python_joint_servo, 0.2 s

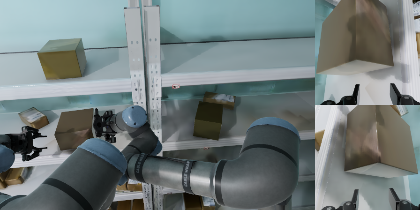R joints -29 -107 -95 -17 81 -59, 522 275 95, 51 59 -63, 68 17 71, 48. L joints -21 -76 -118 -76 38 158, 456 526 76, 73 -28 -63, -68 -13 -73, 47. Camera -181 -5 696, 83 4 -55, 3 -100 -2
right.servo_j([-0.513, -1.868, -1.659, -0.304, 1.419, -1.034])
right.gripper.move(0.048)
left.servo_j([-0.372, -1.324, -2.065, -1.326, 0.672, 2.762])
left.gripper.move(0.047)

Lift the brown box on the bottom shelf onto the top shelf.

right.servo_j([-0.505, -1.886, -1.663, -0.303, 1.421, -1.009])
right.gripper.move(0.047)
left.servo_j([-0.392, -1.273, -2.137, -1.185, 0.723, 2.644])
left.gripper.move(0.046)
